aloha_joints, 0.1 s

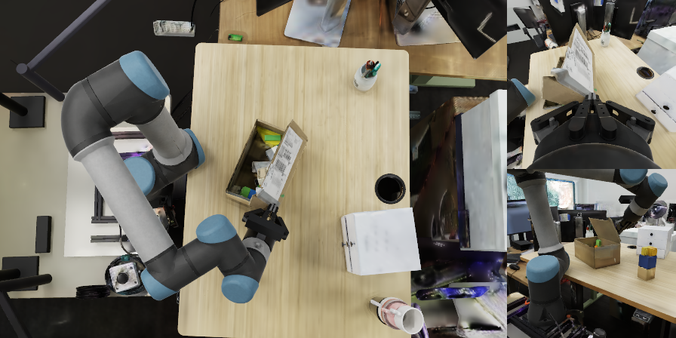R joints -240 -101 110 -69 -54 -134, 387 -111 177, 30 64 -71, 90 -43 0, 1. Camera 337 -203 1436, 0 16 -99, 100 -3 0
[-4.185, -1.770, 1.927, -1.208, -0.945, -2.339, 0.01]

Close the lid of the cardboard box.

[-4.204, -1.839, 1.981, -1.182, -0.957, -2.361, 0.00]
